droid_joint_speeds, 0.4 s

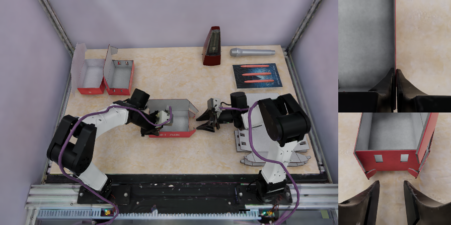R joints 14 110 38 31 -71 -40, 297 -77 39, 2 98 -21, 100 -2 -1, 35. L joints -26 92 50 -29 35 58, 248 101 51, -2 -64 -77, -100 1 2, 2. Camera -165 19 969, 49 3 -87, 0 -100 -4

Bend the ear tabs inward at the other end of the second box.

[0.00, 0.00, 0.00, 0.01, 0.00, 0.00, 0.61, 0.00, 0.00, 0.00, 0.00, 0.00, 0.00, 1.00]
